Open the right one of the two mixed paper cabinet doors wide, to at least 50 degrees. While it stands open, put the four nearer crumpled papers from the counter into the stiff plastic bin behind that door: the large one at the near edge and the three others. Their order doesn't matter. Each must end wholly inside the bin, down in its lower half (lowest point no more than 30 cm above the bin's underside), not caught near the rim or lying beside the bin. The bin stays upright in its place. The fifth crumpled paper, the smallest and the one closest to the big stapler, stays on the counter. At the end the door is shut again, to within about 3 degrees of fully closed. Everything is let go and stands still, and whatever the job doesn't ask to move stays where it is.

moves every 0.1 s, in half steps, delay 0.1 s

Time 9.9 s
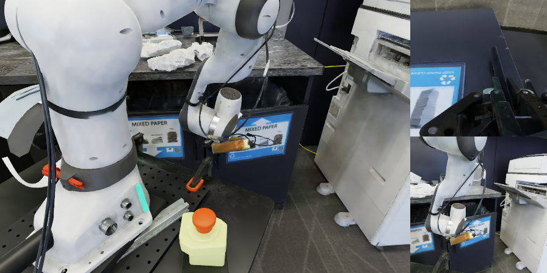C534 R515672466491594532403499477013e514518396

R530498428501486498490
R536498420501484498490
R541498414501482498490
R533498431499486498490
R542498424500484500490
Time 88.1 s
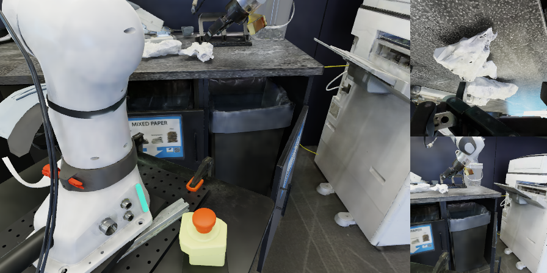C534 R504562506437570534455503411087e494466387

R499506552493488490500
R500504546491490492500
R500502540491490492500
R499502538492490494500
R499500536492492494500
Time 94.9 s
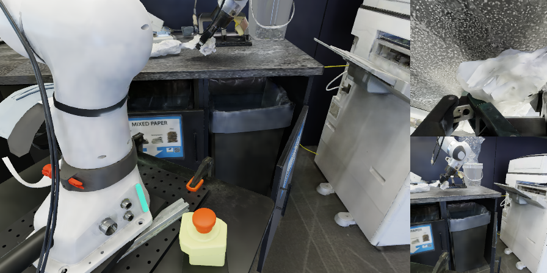C534 R495574519442579519472503404055e492481401

R490496482
R495502489
R497504497
R501504502
R502502506
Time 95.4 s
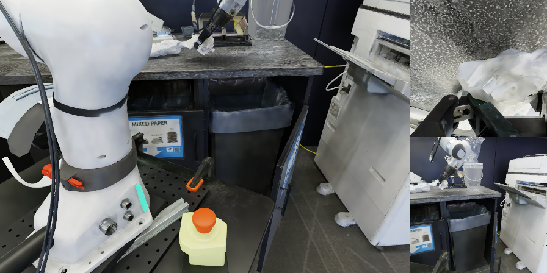C534 R493573516441579518473501404055e492478399

R504502507
R504502507
R504502507
R502502508
R502502508
R502502508
R502502508
R502502508
R502502506
R501504504
R499504504
R499504502
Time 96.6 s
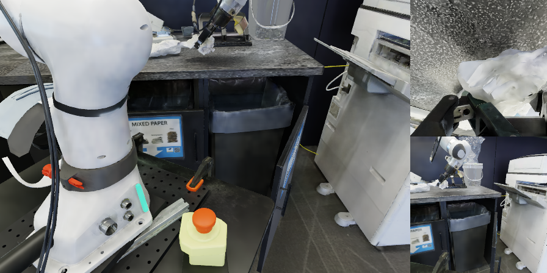C534 R494573516441579518473502404055e492478399

hold
hold
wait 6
R512494471502500506490
R523488445502500512490
R533482417501498518490
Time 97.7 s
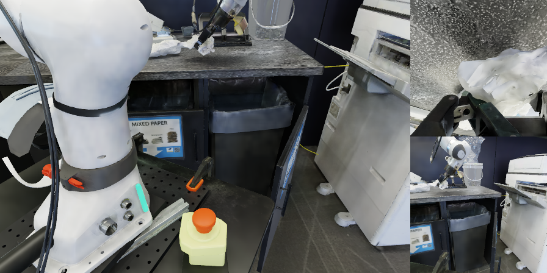C534 R494573516440577519473502404054e493478399

R529480416501498516490
R526482406501500518490
R518484402501500518490
R515490393502500520490
R508490410501500516490
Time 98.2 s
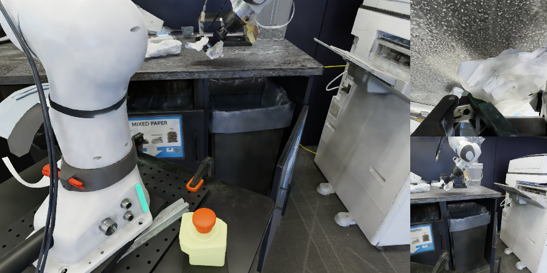C534 R503573503432570521472501404054e498476393

R510498409501500516490
R511504407503502516490
R516512401503504518490
R510508415502502514490
R512514417503504516490
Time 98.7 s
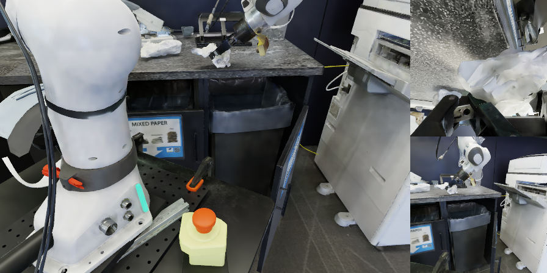C534 R509576490426563523469499405054e503473387

R515522420505506515490
R518532417505508517490
R512526431505508515490
R517538440505510515490
R520550450505512517490
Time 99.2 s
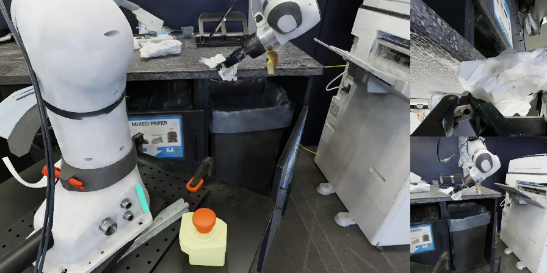C534 R514582479423557529465500406054e507474382

R523564453506516519490
R518552463505512515490
R518560478507516515490
R522566495509518514490
R526576509509522516490
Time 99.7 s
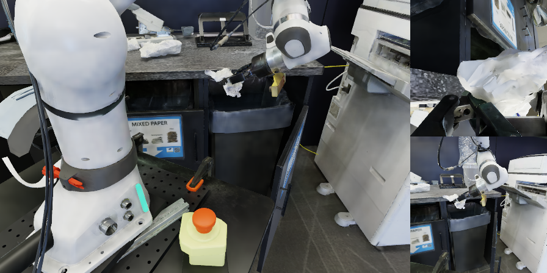C534 R519593473421547539455499411054e514481380

R524564509507518510490
R525568528507520510490
R528568544507524510490
R528572558508526512490
R522558550507522510490
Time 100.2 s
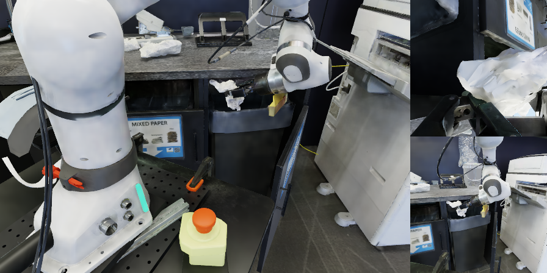C534 R523605476423540550445498417054e519491381

R520556559507522510490
R521552569507524510490
R525552580508528512490
R520542565507522508490
R517542570505522511490
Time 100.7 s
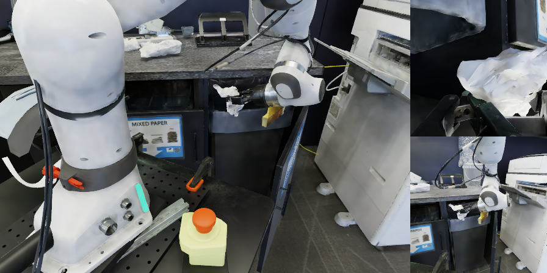C534 R526616488430532563432497426054e522505383

R518542578505524511490
R517542591506528513490
R513536576503524510490
R512534580504524511490
R514530588502526514490
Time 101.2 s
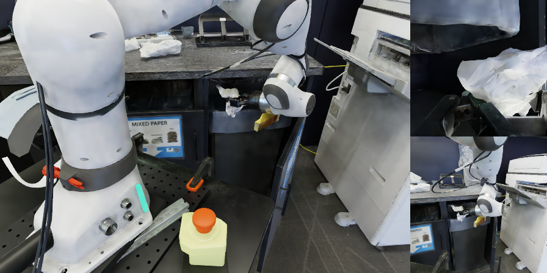C534 R528622500438525574423496436054e522517386

R516528591502528514490
R514526579502524512490
R511522570502522512490
R511516562502520512490
R513512555499518511490
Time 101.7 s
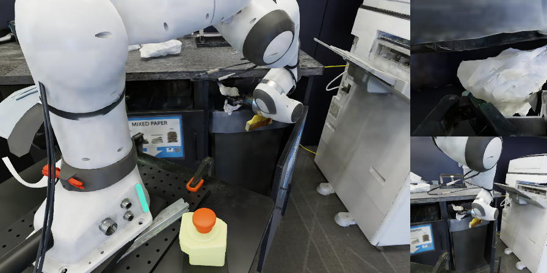C534 R529625512446519582416493446054e520526389

R513510548499516511490
R510508539499514509490
R509506535498512507490
R507506529498510507490
R505506530498510507490
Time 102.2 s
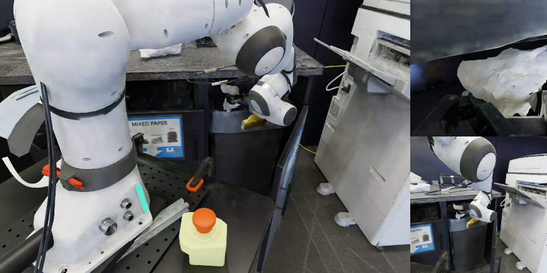C534 R531626519452515587412491453054e518532391

R505506530498510507490
R504506526496508507490
R503508522495508506490
R503506518495506506534
R502504514495504504534e489504512
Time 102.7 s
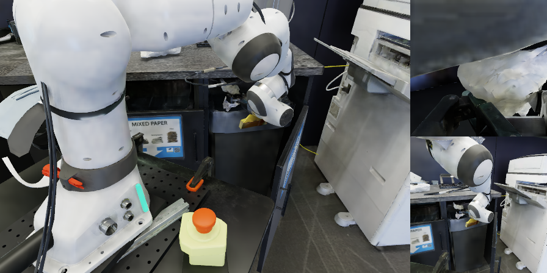C534 R531627523455513588411489456054e517534392

R501504510497504503534e489500512
R500504508497502503525
R497504505496500501515
R497502503496498501506
hold
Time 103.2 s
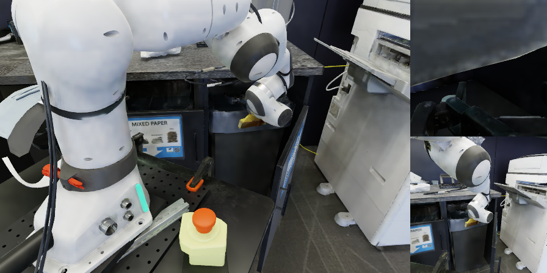C534 R532627524457514589410488458088e516535393

hold
hold
hold
hold
R499496498
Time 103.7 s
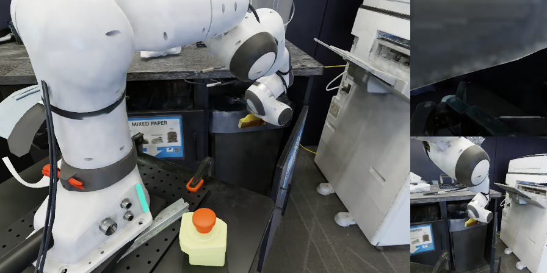C534 R532628524456515589410487458088e515535393

R499496498
R498496499
R498496499
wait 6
R494492468498496499500
R490484440496492495500
R489472416496488493500
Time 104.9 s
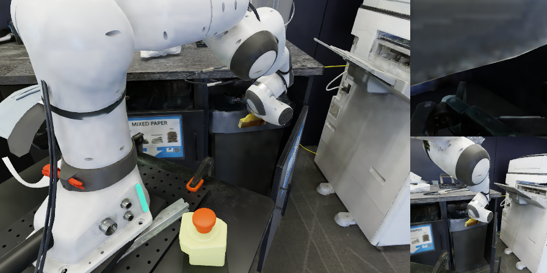C534 R531627522455515588411487457088e516532392

R491472423498488492500
R486464414499486490500
R474464410498482488500
R466462402498478486500
R467468420498480486500
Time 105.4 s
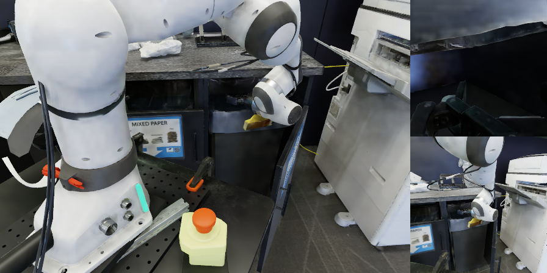C534 R532622509450519585413488452088e521520388

R465462419498480486500
R460456416499476484500
R455452409499474484500
R461460426500478485500
R455444414499472482500
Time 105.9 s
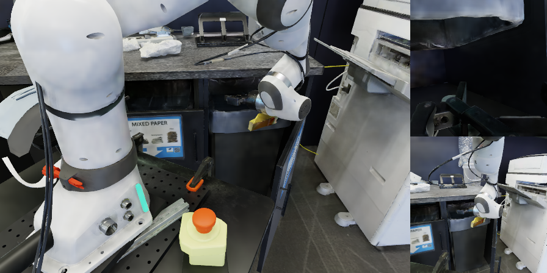C534 R529616495444524579418492444088e523506383

R444432398499464477500
R432412393499456471500
R426398395498452467500
R420392416497450463500
R417392434498450461500e437364471
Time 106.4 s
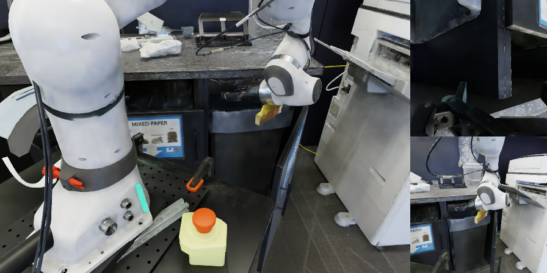C534 R521603479432534565431500427088e519488378

R412398460498450461500e431382481
R411404483498450461500
R412412512498450461500
R414418535498452459500
R416422561498452459500
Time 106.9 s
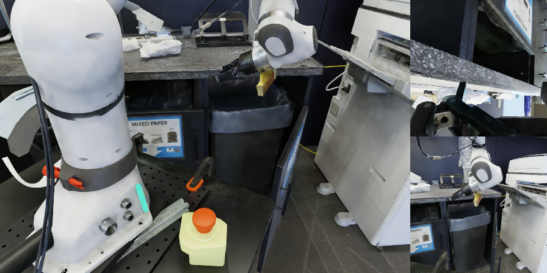C534 R507584477424549543457512411088e507470377

R422426579500454458500
R435440589500460460500
R451452592501466464500
R462462593503470468500
R479480574504480478500
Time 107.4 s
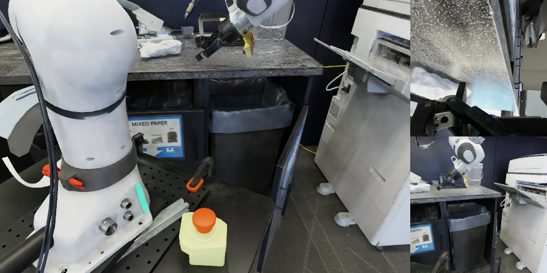C534 R493572488427564525481516403088e496463382

R482484577506482477500
R480486584506480477500
R473482596505478475500
R476488587505482482500
R472488592505482482500
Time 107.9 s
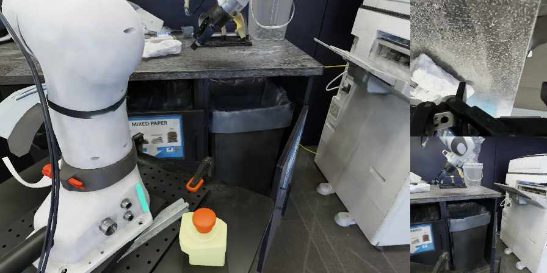C534 R486565500435574516496518402088e491465387

R472490594504480480500
R469488602504478478500
R476492585503482482500
R473492588503482482500
R472492592504480480500
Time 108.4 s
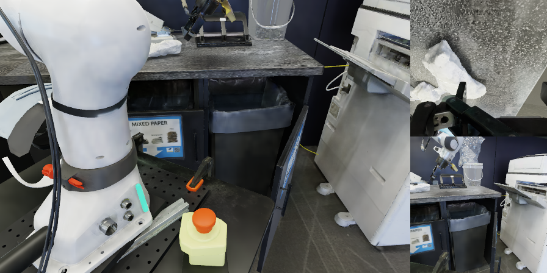C534 R480562512443581511508519402088e487469395

R471492597504478480500
R475494587503482482500
R477500580504484484500
R482504572504488484500
R487504567504488486500
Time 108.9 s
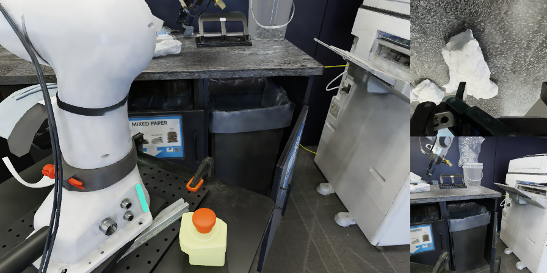C534 R474559521450587506519518404088e483476402

R488504562505490488500
R490504555505492490500
R494506550503494491500
R496508543503494491500
R498508540504494493500
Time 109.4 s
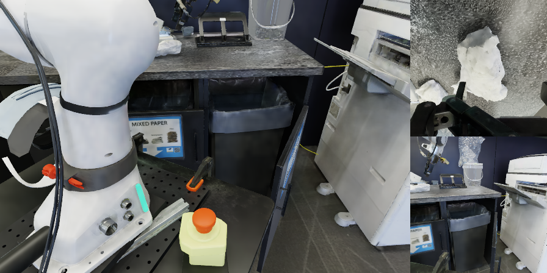C534 R470558528456589504525517405088e479482407

R498508540504494493500
R497508539504494493500
R500508535505496494500
R501510531
R506512525
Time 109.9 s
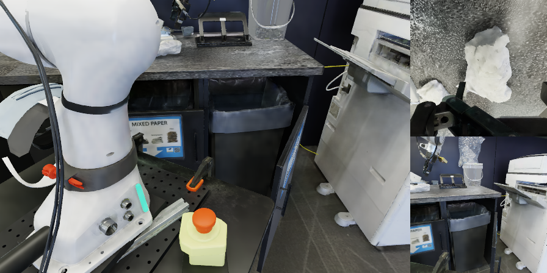C534 R468557531458591503529517406088e477486410

R506512521
R508510519
R506510519
R503506518
R501500516
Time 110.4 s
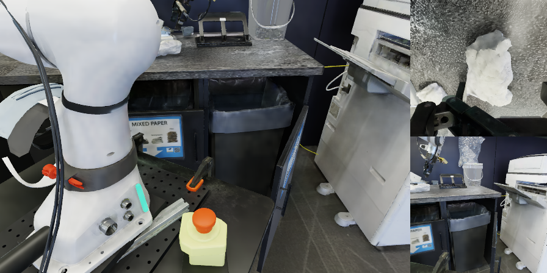C534 R469559532460591503530516406088e477488411

R500494513
R500490508
R501490502
R499494498
hold
